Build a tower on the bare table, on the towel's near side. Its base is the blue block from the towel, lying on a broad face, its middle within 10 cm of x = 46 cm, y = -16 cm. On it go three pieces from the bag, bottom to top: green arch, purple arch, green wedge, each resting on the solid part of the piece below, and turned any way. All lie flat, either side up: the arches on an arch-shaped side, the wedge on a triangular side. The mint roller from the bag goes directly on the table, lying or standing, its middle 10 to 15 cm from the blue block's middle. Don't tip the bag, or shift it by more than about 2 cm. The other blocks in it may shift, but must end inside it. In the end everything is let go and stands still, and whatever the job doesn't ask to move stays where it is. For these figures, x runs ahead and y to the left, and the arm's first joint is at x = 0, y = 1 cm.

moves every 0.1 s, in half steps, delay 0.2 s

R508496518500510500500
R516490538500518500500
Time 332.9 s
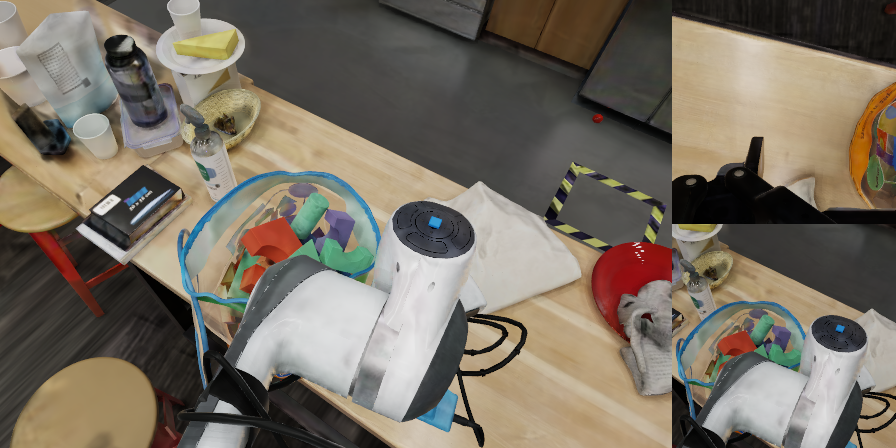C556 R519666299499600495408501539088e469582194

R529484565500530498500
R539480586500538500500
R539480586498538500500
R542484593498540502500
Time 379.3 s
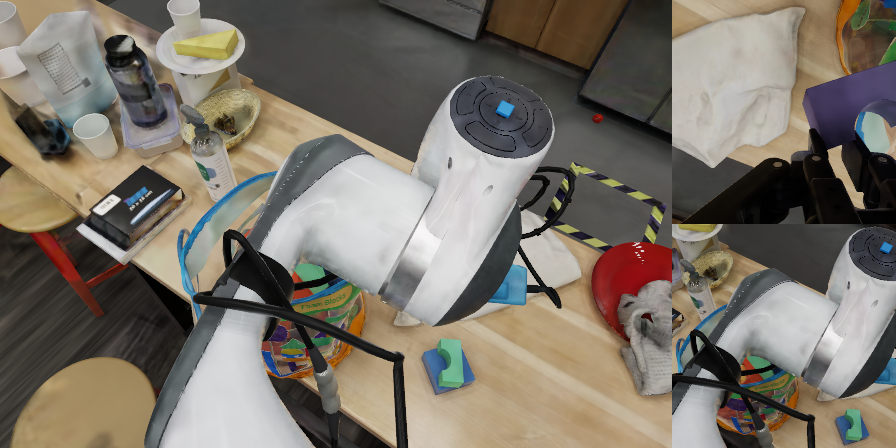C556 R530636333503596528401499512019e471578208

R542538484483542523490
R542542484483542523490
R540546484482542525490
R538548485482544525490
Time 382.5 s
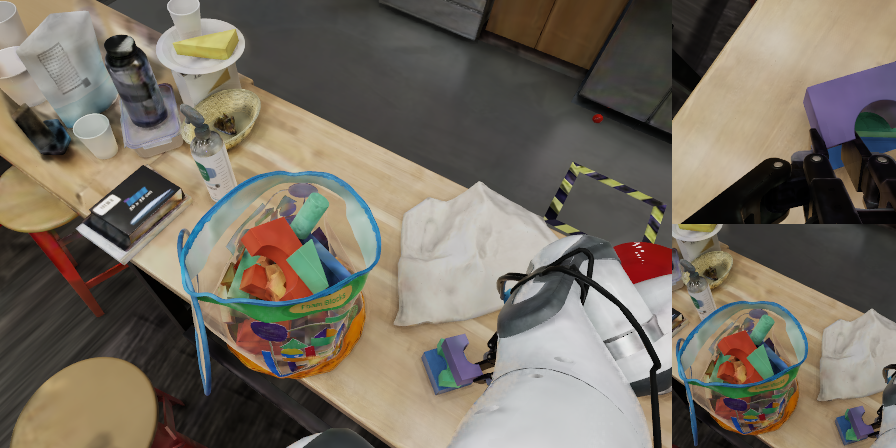C556 R558694303447585500507504600019e506584239

R505530524506504501490
R503524523508504500490
R503518523508504500490
R501516523508504500490
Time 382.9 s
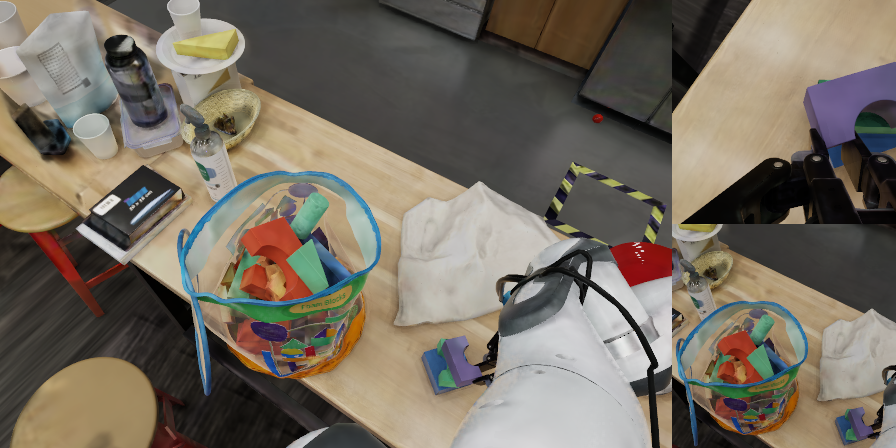C556 R558696303447585500507505600019e507584240

R501514523508504502490
R502514521508504502490
R501514516
R500512510
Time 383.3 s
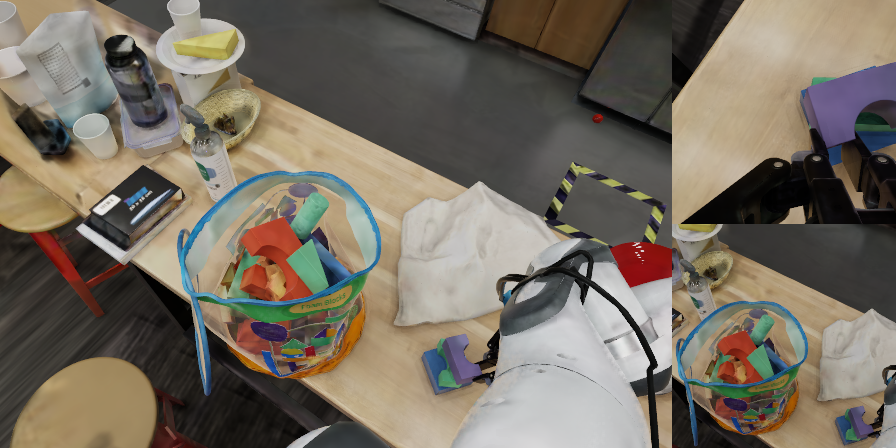C556 R559697304447585501509504600019e508584240

R499508506
hold
hold
hold
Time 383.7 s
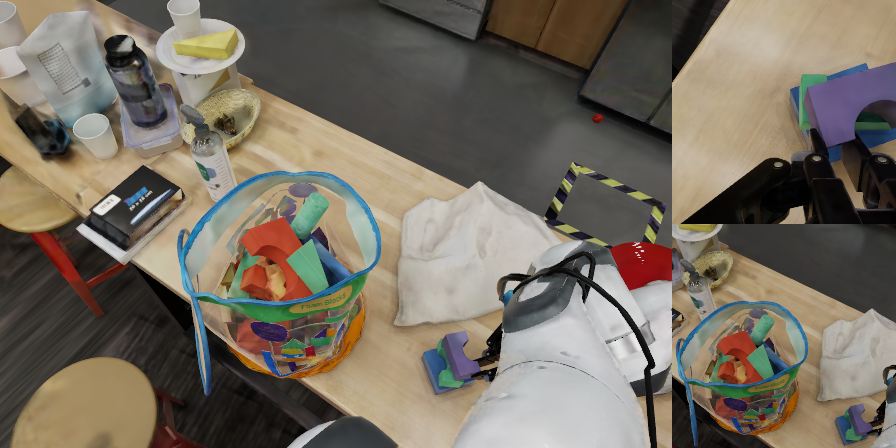C556 R559699306447585504510502600019e508585241

hold
hold
hold
R500498498500500500519
R500498498500500500519
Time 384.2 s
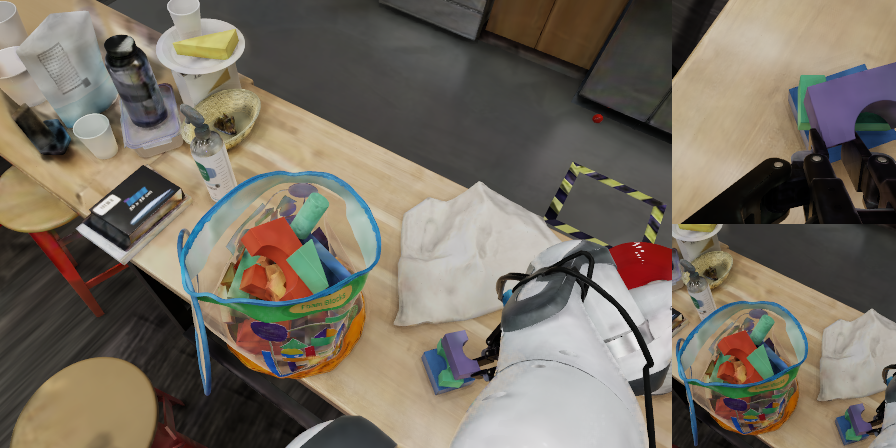C556 R559699306447585504509501600019e508585241

R500474498500500500519
R500450498500500500518
R498408500500498500510
R494370499
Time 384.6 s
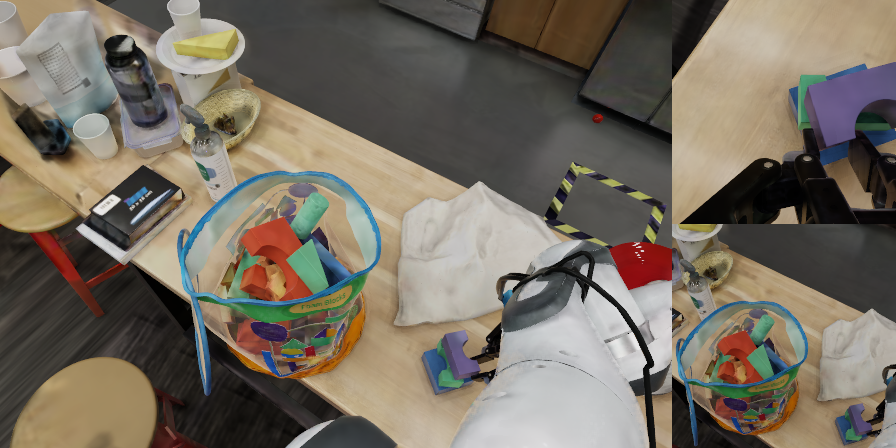C556 R559698306447585504509501600032e508585241

R478360506506486499500
R463368511515474499500
R448394516518464500500
R437420519522458503500
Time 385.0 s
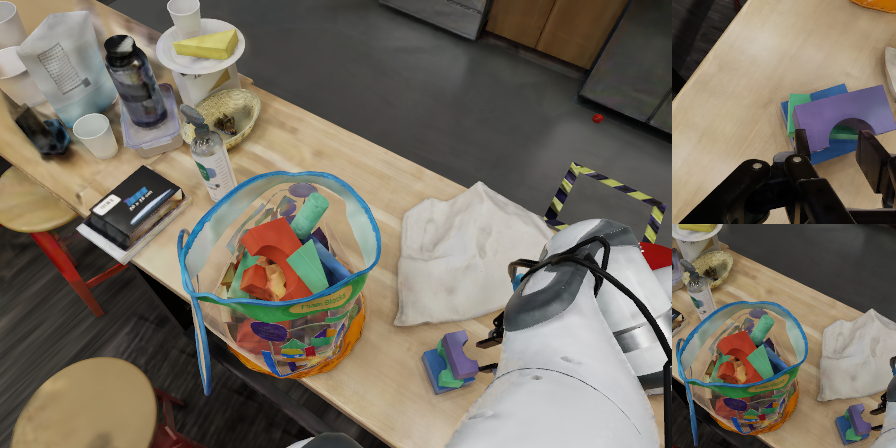C556 R558684308447585505505497600037e504583238

R434436523524454503515
R433444525526452503515
R434444523528452504513
R434444523528454504500
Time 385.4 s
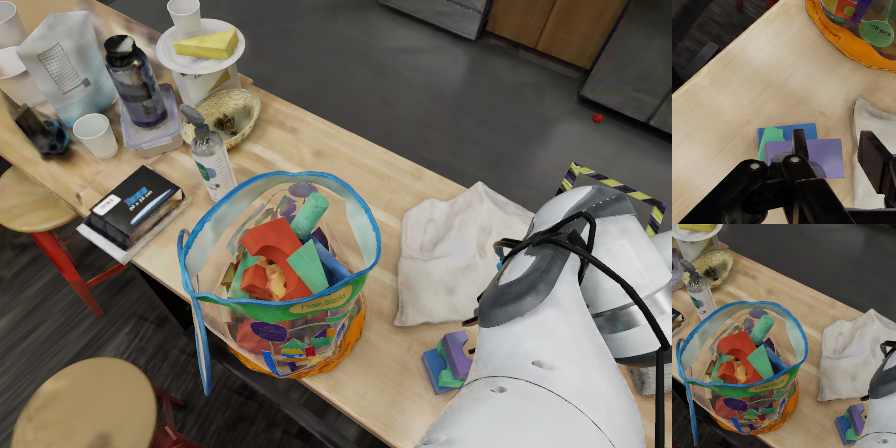C556 R550673312447584505485484598044e499580234

R434444523528454502500
R432444522526454501500
R430446522526452501500
R428448522526452501500
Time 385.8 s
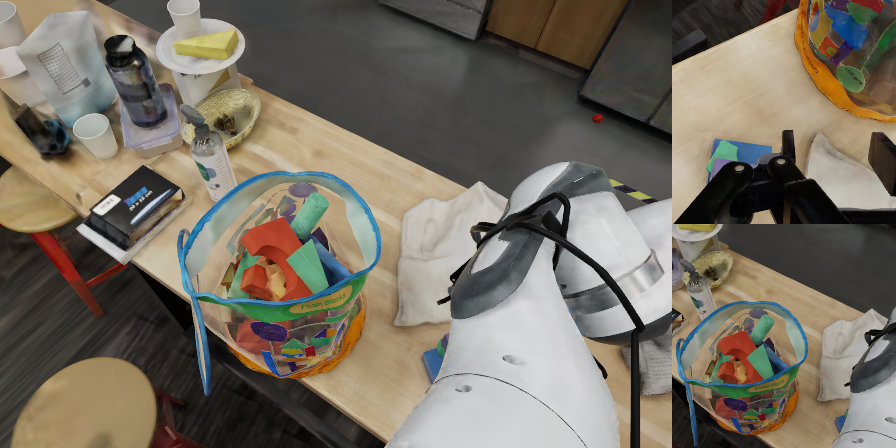C556 R541667317445583506463469587053e495579233

R430450524528452502500
R430452524528452502500
R432454524526452501500
R432454522526454501500
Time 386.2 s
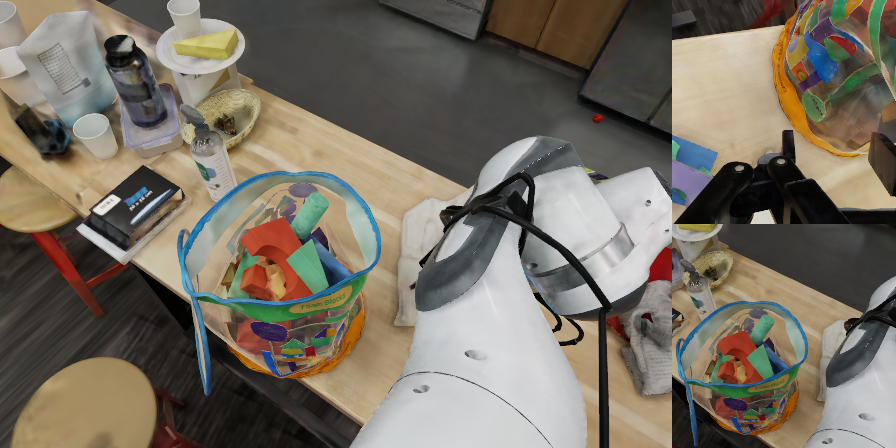C556 R531661323443582505443457570053e492579232

R432454524526454501500
R432454524526452501500
R432454524526452501500
R431454526529452500500
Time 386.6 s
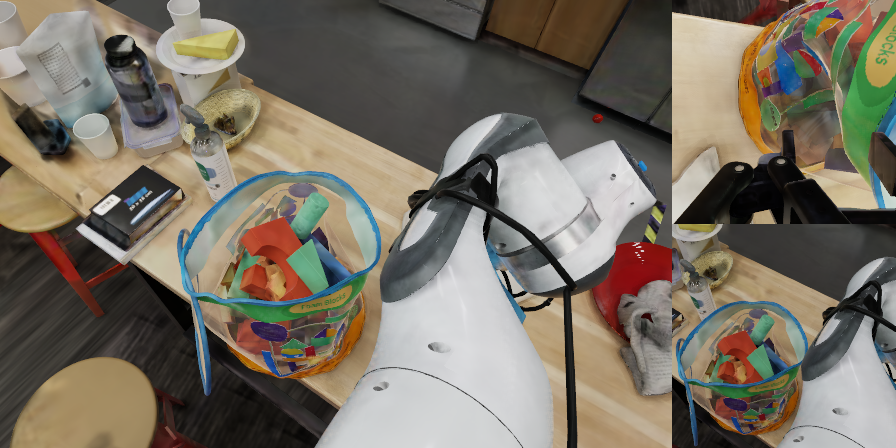C556 R521656328442581504430447548053e490578231

R431456526529452500500
R431456526527452499500
R431458526526452501500
R431462526526454501500
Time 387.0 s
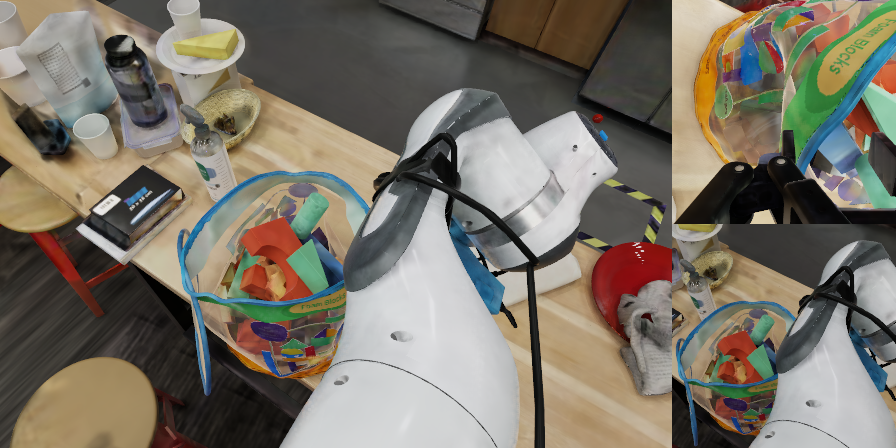C556 R510652333441581503422442521053e488578231

R450470516518466502500
R455484511514472501500
R460494508510478500500
R460500506510480500500
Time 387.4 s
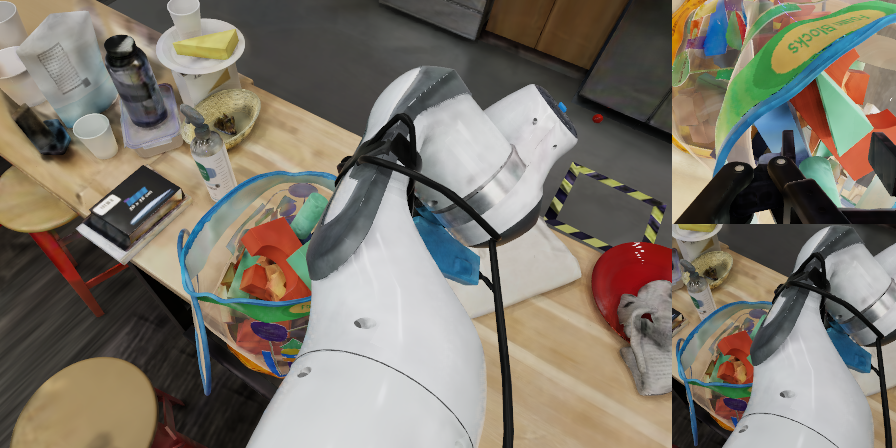C556 R501648338440580501420440496053e487578231

R462504506508484500500
R468506506506486499500
R476510505504492499500
R481514502
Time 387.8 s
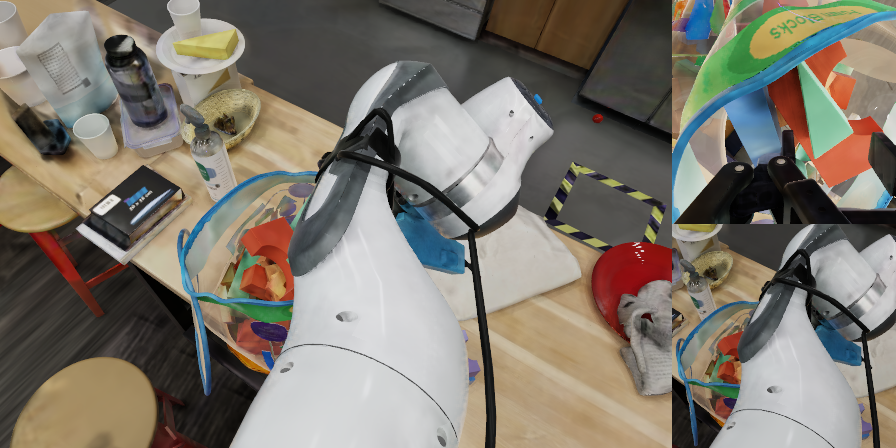C556 R495648339439580499421440485053e486578232

R485516501
R485516501
R484516501
R486512499
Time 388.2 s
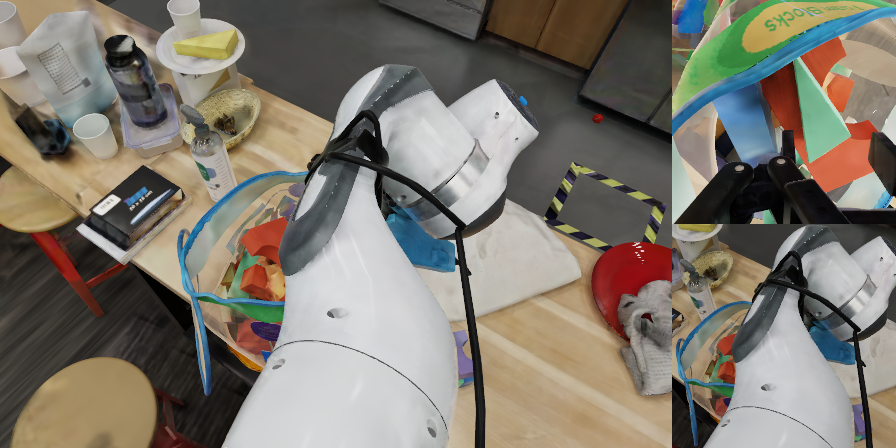C556 R492650339439579499422440483053e486578232

R490508500
R492504498
R494500499
R496500499
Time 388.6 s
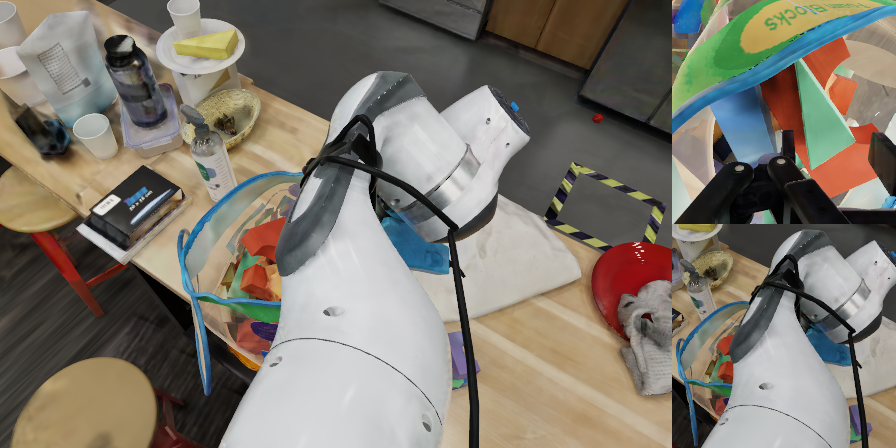C556 R491652340439579498422440483053e486578232

R496498499
R496498497
R499498496
R501498494
R503498495
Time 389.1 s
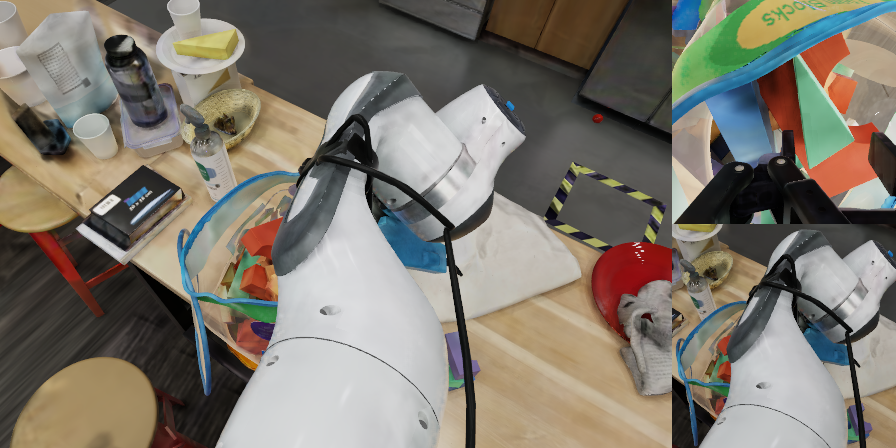C556 R490652340439580498422440482053e486578232

R503498495
R503500496
hold
hold
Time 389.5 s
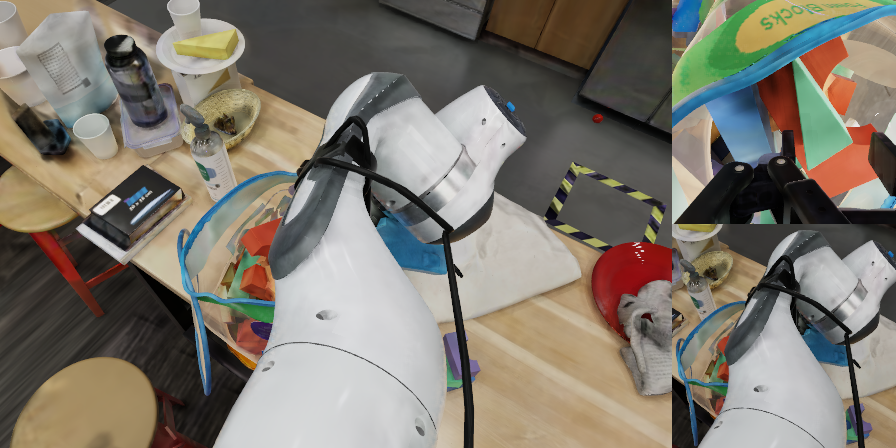C556 R491652339440580499422441482053e485578231

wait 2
R494508501500498498500
R488518498
R482524496
R480528496
R482522496
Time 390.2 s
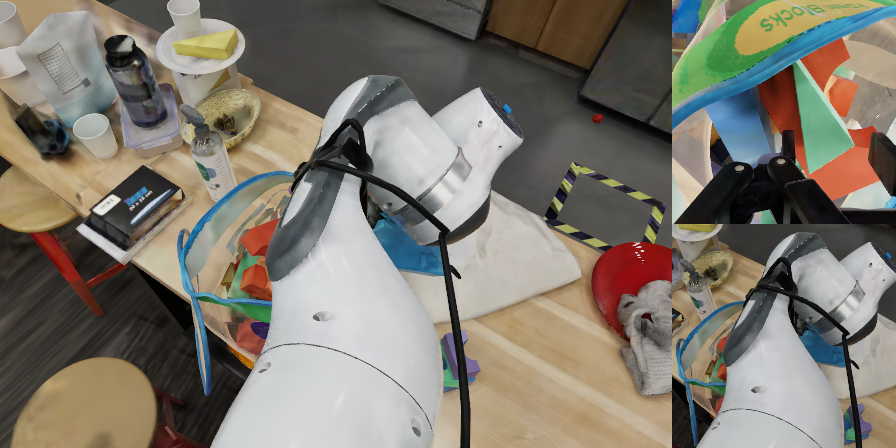C556 R490653339440580499421441482053e485578231

R486516497
R488510498
R490504500
R490504498
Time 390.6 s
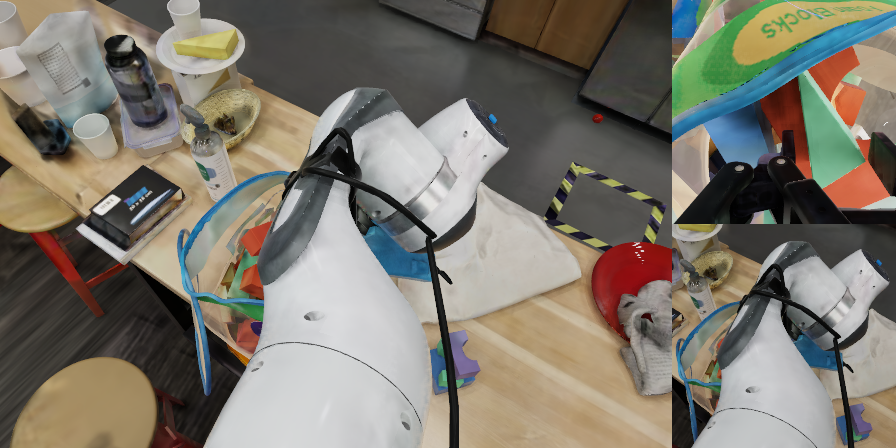C556 R488657339441581498421441483053e484578231

R490502498
R492502498
R492500498
R492500498502496502460
